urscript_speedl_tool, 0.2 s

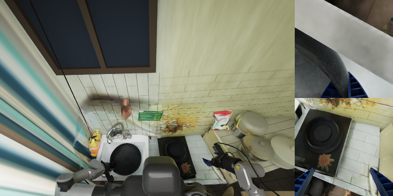R 425 964 303, -23 82 52, 93 3 36, 102. L -358 1282 307, 17 97 19, -85 24 -47, 11. Camera 1337, -2 73 68, 100 3 0

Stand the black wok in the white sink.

speedl(in_tool([0.000, 0.000, 0.000, 0.00, 0.00, 0.00]), a=5) # right
rq_move(0) # right
speedl(in_tool([0.003, 0.002, 0.015, 0.00, 0.00, 0.00]), a=5) # left
rq_move(255) # left
